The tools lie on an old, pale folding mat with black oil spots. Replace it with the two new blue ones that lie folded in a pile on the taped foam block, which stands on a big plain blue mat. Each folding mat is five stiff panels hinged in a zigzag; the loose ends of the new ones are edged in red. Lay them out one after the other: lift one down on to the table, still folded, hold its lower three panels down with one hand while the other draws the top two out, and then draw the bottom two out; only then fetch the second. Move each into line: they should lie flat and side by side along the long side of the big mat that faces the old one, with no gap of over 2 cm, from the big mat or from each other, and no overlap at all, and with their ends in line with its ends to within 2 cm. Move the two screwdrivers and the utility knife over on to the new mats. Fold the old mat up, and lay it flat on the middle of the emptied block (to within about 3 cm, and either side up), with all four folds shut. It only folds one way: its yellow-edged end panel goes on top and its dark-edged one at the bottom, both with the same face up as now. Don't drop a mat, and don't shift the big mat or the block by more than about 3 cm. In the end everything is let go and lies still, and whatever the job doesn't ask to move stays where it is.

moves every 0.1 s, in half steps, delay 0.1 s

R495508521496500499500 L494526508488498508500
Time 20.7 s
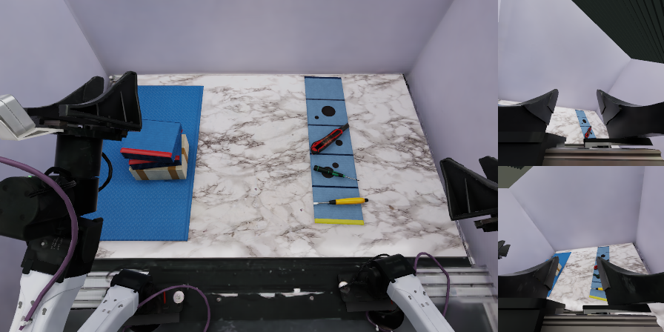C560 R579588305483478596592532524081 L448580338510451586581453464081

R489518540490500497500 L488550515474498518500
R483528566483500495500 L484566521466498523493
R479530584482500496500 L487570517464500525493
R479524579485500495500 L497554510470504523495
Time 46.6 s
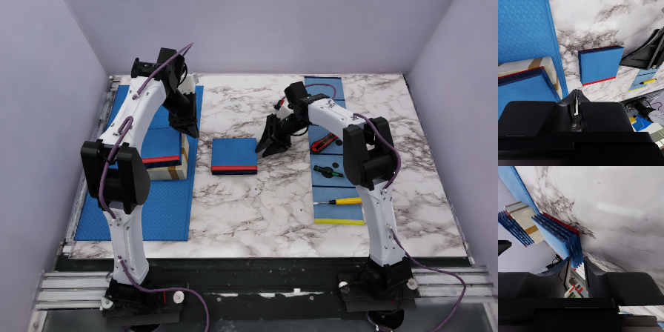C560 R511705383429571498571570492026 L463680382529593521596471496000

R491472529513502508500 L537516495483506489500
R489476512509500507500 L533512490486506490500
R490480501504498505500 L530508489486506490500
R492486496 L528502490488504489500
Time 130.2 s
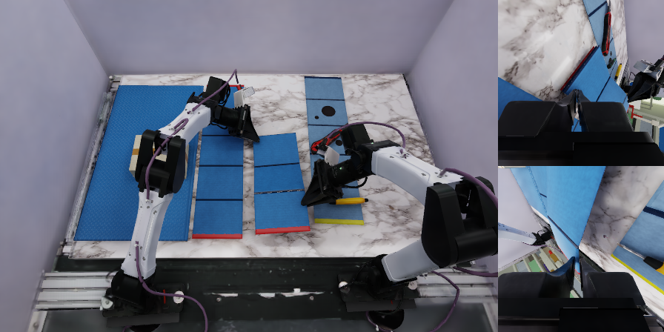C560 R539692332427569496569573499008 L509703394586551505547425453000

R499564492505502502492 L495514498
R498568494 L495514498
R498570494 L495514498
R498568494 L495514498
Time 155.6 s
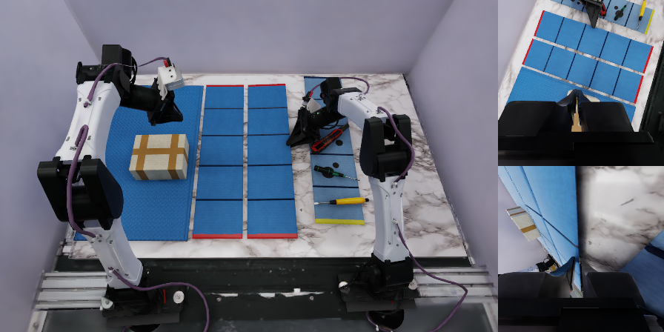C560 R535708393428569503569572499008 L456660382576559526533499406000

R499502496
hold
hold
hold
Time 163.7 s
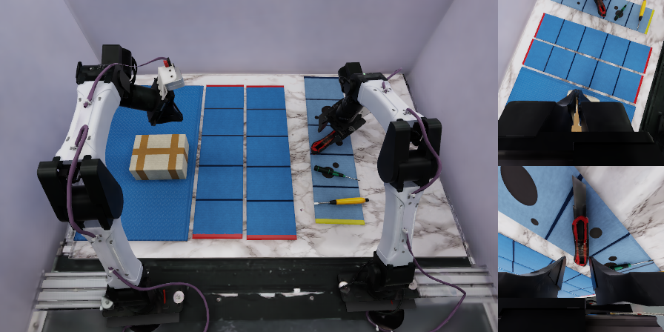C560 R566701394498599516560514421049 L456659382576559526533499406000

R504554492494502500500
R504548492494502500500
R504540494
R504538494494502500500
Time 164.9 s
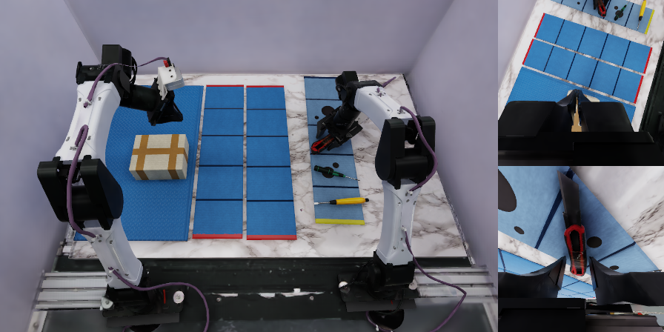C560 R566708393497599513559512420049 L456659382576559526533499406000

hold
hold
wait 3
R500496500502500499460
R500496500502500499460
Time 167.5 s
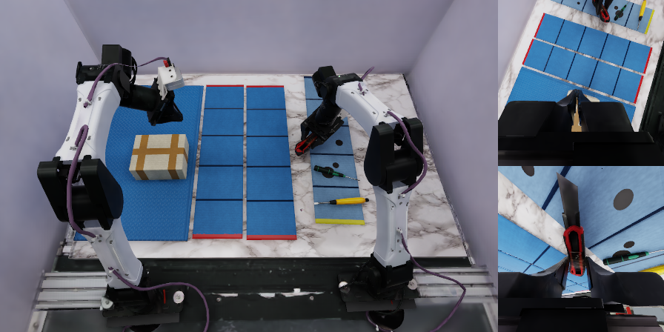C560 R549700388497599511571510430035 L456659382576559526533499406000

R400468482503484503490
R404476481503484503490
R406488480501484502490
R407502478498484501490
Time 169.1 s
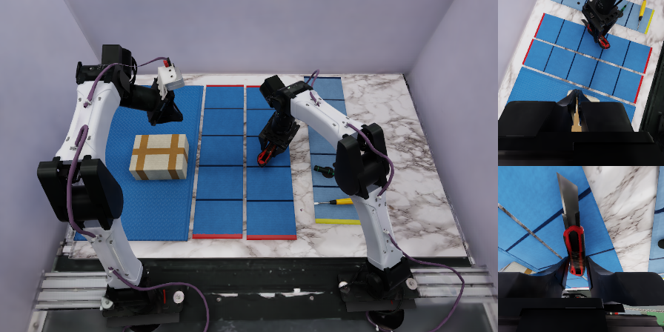C560 R519701381493599513584513448035 L456659382576559526533499406000

R490542497
R489542498
R487536500
R489530500
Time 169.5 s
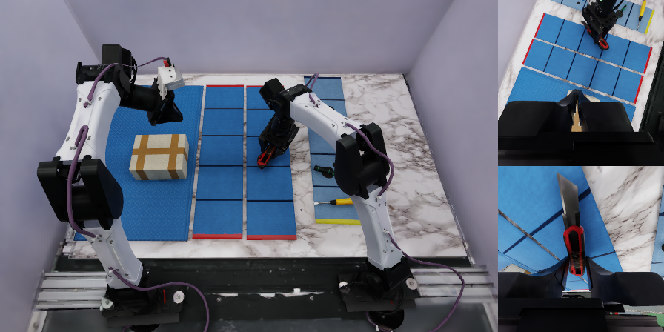C560 R519704381493599513584513448035 L456659382576559526533499406000

R489526500
R490524497
R490524497
R490524495
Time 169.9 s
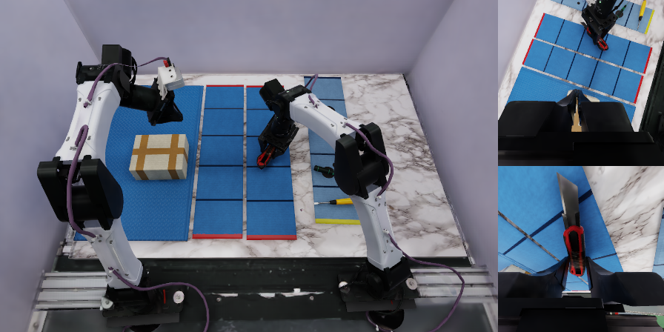C560 R518705381493599514584513448035 L456659382576559526533499406000

R492520494
R492512496
R494500500
R495494504
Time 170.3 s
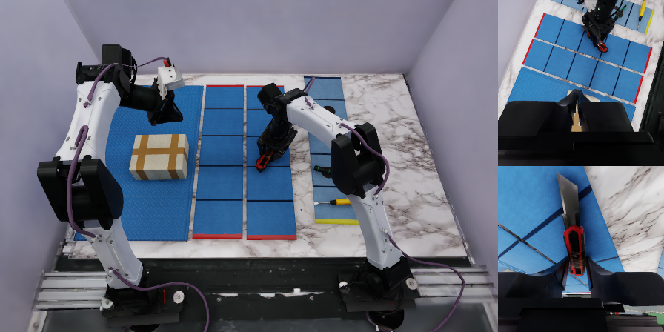C560 R518708380494599511584511447035 L456659382576559526533499406000

R497494503
R497494503
R497496503
R497494503
R497496503
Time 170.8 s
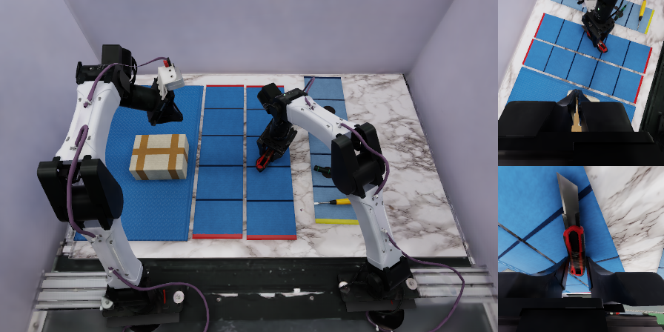C560 R518708380494599511584511447035 L456659382576559526533499406000

R498496501
hold
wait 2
R499498498500498500516
R499498498500498500516
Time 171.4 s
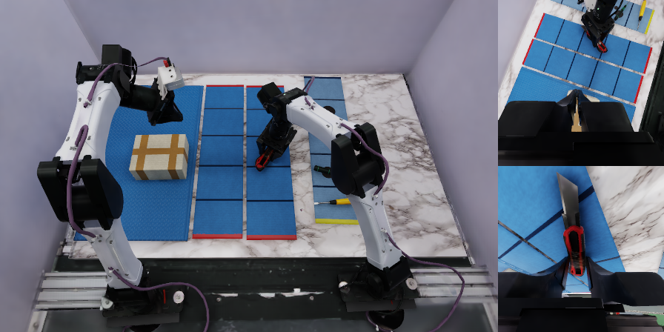C560 R517708381493599512584512447035 L456659382576559526533499406000

R500498500500500500515
hold
hold
hold
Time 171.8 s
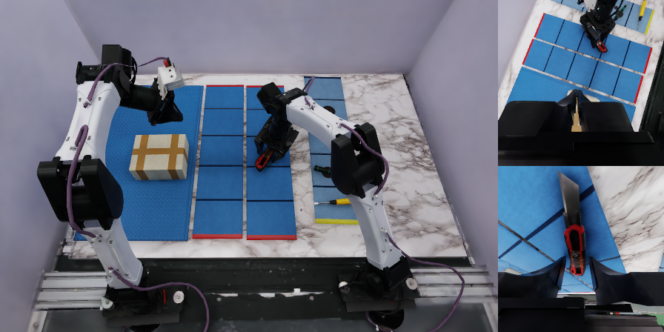C560 R517708381493599512584512447049 L456659382576559526533499406000

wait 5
R501454497
R501408497
R507382495500494500500
R516386486497490497500
R533426467490478491500
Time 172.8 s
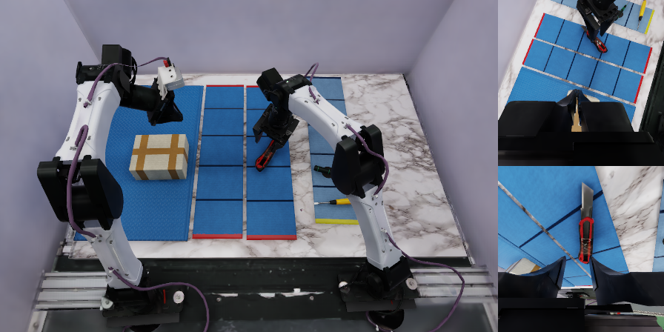C560 R515694384490598517584517448049 L456659382576559526533499406000

R545456459487468488500
R554492455486456486500
R560510460487448488500
R564512466492444490500
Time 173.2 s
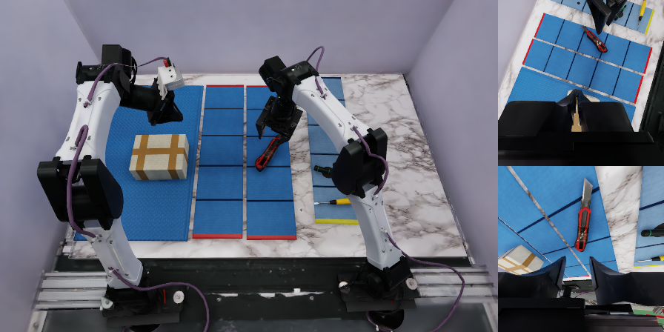C560 R519686380491599513591513460049 L456659382576559526533499406000

R568502471495442491500
R565486479502440495500
R557474486508438499500
R556478484507438502500
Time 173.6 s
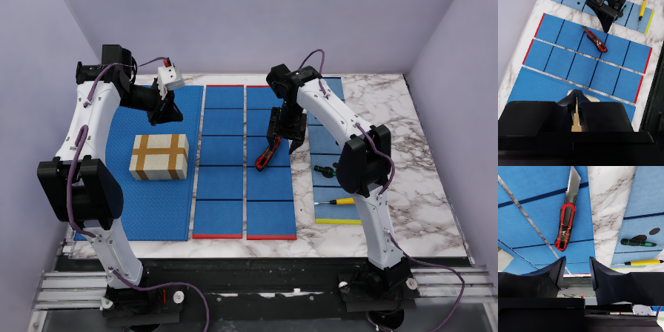C560 R527691375495600504598506484049 L456659382576559526533499406000

R555484487507438502500
R555490489506438500500
R555492489506438500500
R555492489506438500500
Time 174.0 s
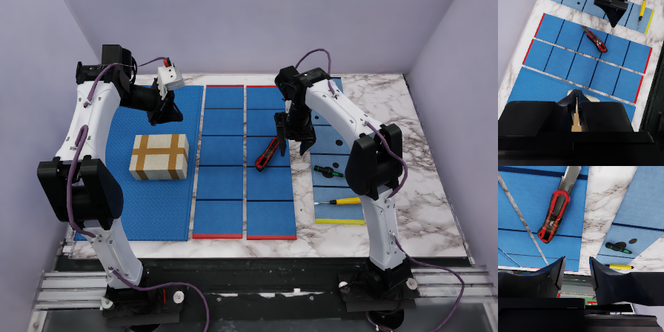C560 R535691372495600502599505511049 L456659382576559526533499406000

R555490489506438500500
R556490491506438500500
R558490490508438499500
R557492488506438500500
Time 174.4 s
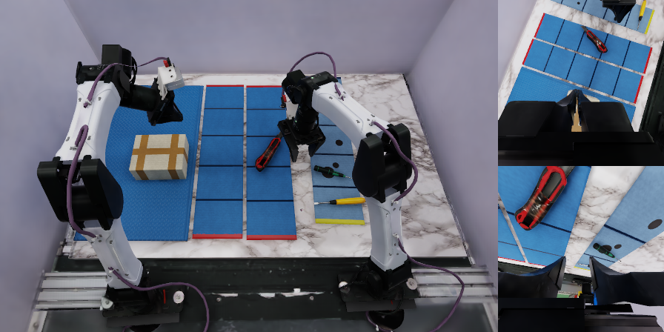C560 R542692370496600500593504538049 L456659382576559526533499406000

R557492488506440500500
R556492491506440500495
R555494489506438500495
R557496488506438498500
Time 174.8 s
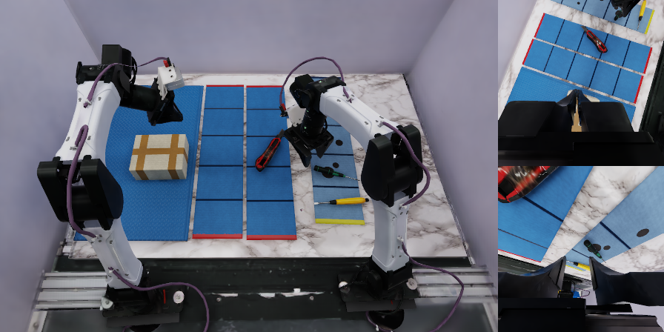C560 R549693367497600498579504561047 L456659382576559526533499406000

R557496488506438498500
R556496491508442497500
R552496492508448497500
R547496494508454497500
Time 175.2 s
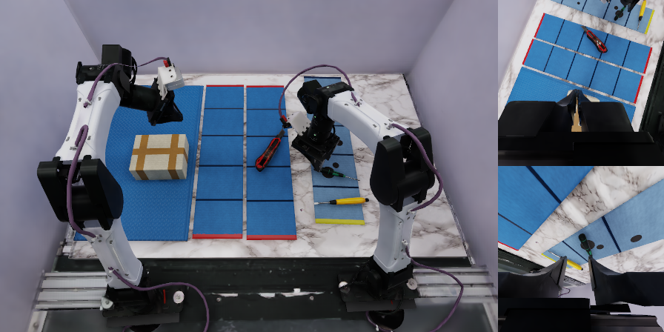C560 R556694364498600496560504580045 L456659382576559526533499406000

R534494499508468499500
R530494500506474500500
R527494499506476498500
R530494496506476498500
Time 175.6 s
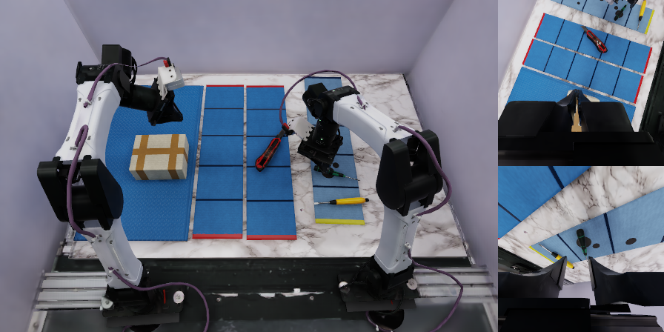C560 R559694364498600497546503589045 L456659382576559526533499406000

R533496490506476498500
R533494490504476499500
R528494494504482499500
R521492499504488499500
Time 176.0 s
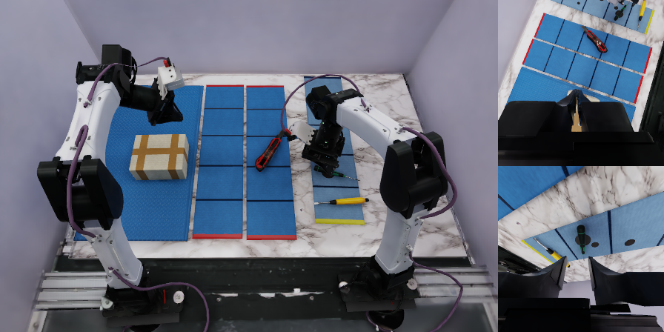C560 R562695363499600497537503593045 L456659382576559526533499406000

R518494496504492499500
R515494495504496499500
R515494495
R515494495
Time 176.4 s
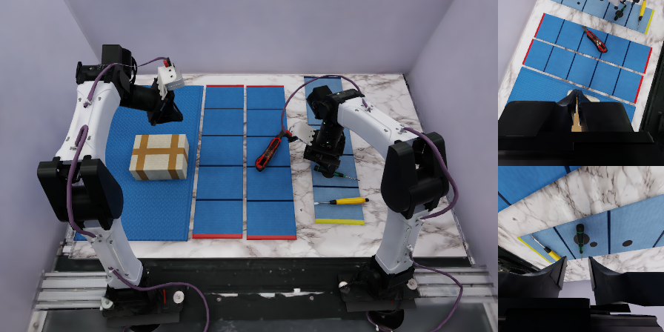C560 R563695363499600497533503594045 L456659382576559526533499406000

R511492496
R508494499
hold
hold
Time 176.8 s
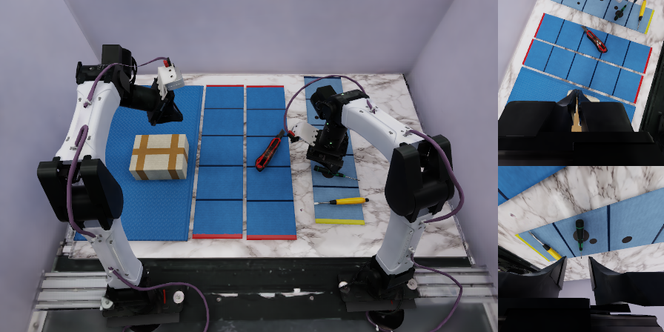C560 R564693363499600499533501594045 L456659382576559526533499406000

R499504498
R499504498
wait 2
R501526504
R502544506
R502546506
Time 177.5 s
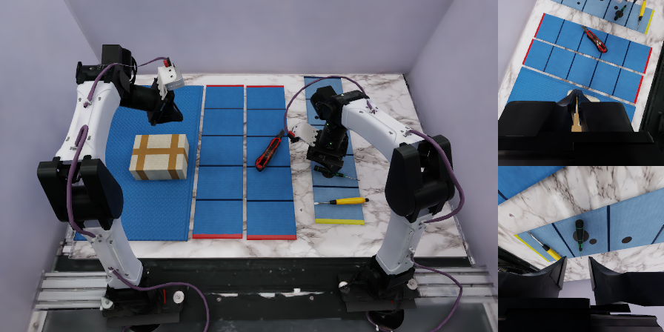C560 R565694363499600500533501595045 L456659382576559526533499406000

R501550508
R500550511
R501554508
R500550506
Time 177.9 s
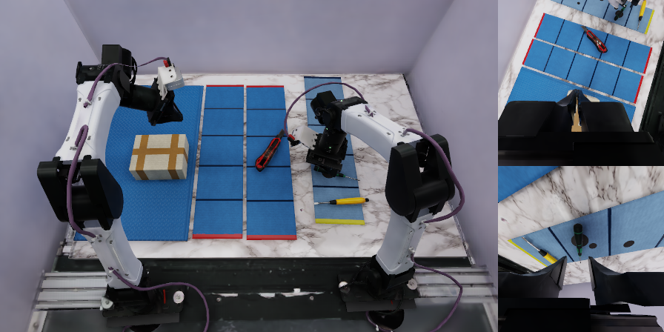C560 R565700363499600501533499594045 L456659382576559526533499406000

R500544506
R499540504
R501540502
R502542499
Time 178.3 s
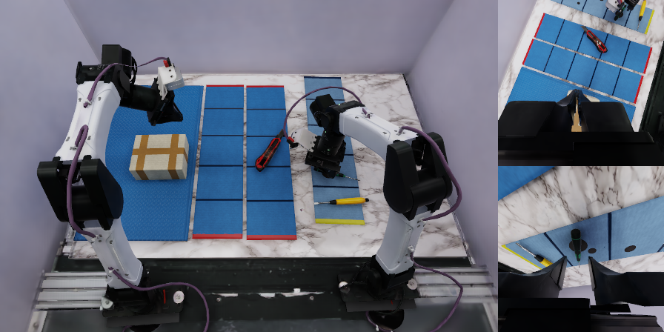C560 R565703364499600502533499594045 L456659382576559526533499406000

R502542499493502498500
R500540500
R499534498
R501528497
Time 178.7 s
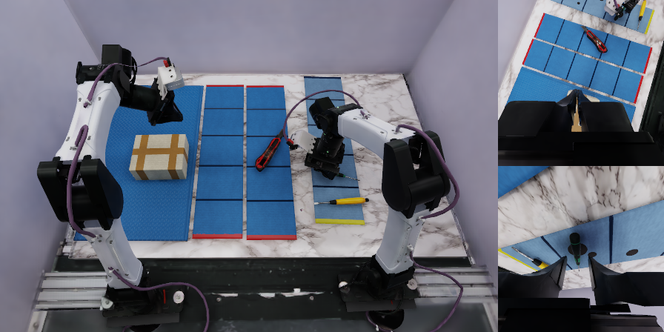C560 R565705364499600502533499594045 L456659382576559526533499406000

R501524496
R501522496
R501522496
R501522496
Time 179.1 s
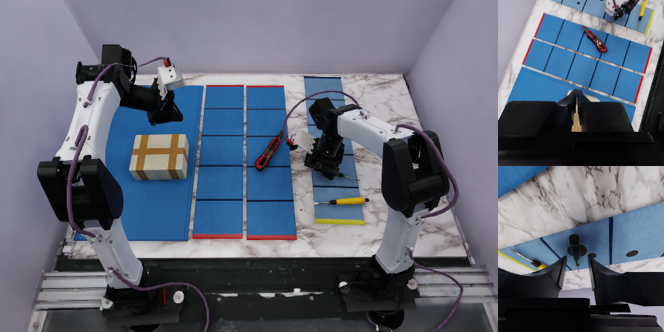C560 R565706365499600502533499594045 L456659382576559526533499406000

R501520496
R501512497
hold
hold
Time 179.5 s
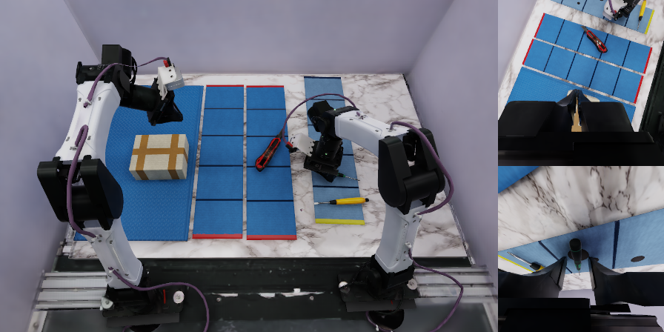C560 R565709364500600498533501594045 L456659382576559526533499406000

hold
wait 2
R498498501503500501460
R498498501503500501460
R498498501503500501467
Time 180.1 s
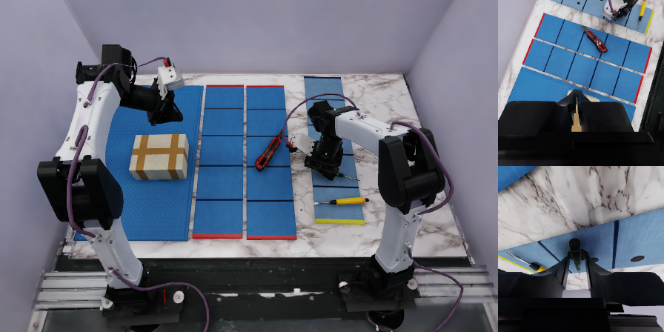C560 R565709364500600499533501594024 L456659382576559526533499406000

R499498498500500500486
R499498498500500500486
R499498498500500500486
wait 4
R495466498500502500490
R490434495500504500490
R474418488500514500490
R457408486503520501490
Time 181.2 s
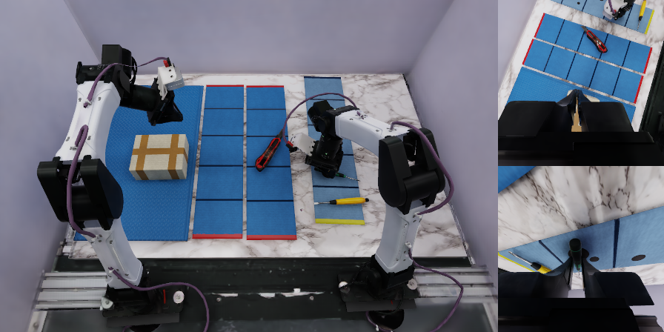C560 R565708363500600498535502594015 L456659382576559526533499406000

R432424477505532502490
R416446466503540501490
R436466470500534500490
R435474472500540500490
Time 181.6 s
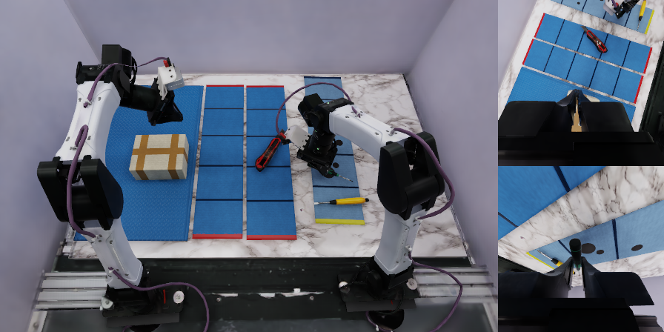C560 R556700360500600499546501589015 L456659382576559526533499406000

R431478474501546502490
R441480483503540501490
R429484479501542502490
R422488472500544500490
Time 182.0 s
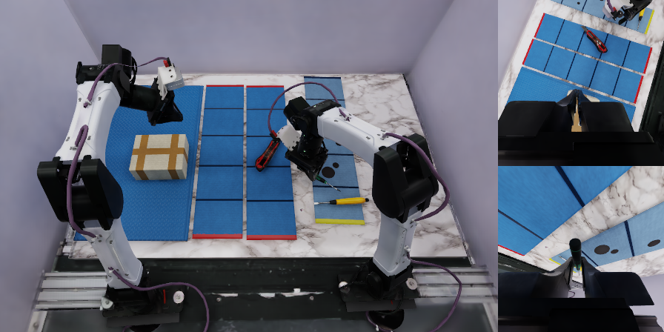C560 R548698356499600500562501579015 L456659382576559526533499406000

R435490479498538501490
R427496475497542499490
R424500472496546499490
R439500479497540497490
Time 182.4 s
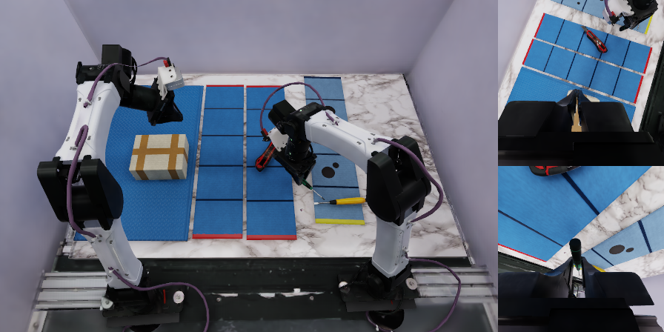C560 R537697352499600501574501567015 L456659382576559526533499406000

R432500475497542499490
R424498472497544499490
R435498479497538499490
R427498475497540499490
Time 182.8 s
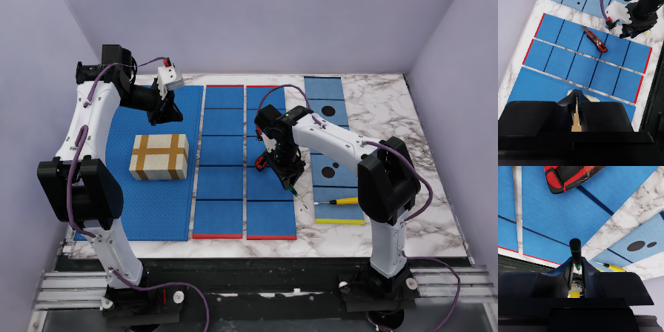C560 R528697348498600501586501551015 L456659382576559526533499406000

R424500472497544497490
R437500478497538497490
R437504478497538497490
R440508475497538497490
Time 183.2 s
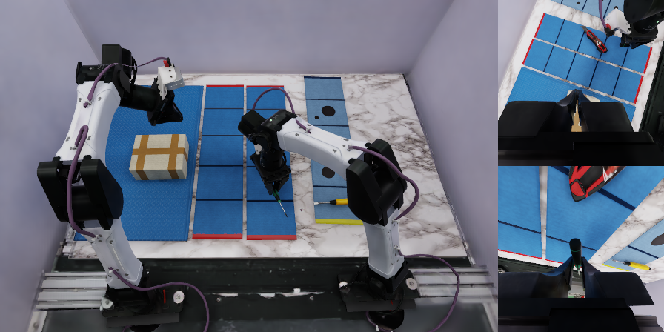C560 R517697344498600501593501536015 L456659382576559526533499406000

R455506482497530497490
R462516488499524496490
R466522489499520496490
R473532495499514498490
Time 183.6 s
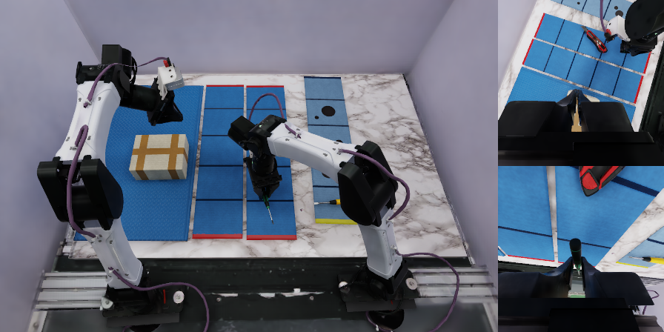C560 R512699341499600500598501522015 L456659382576559526533499406000

R478536499499510498490
R482536504
R491530503
R494532500
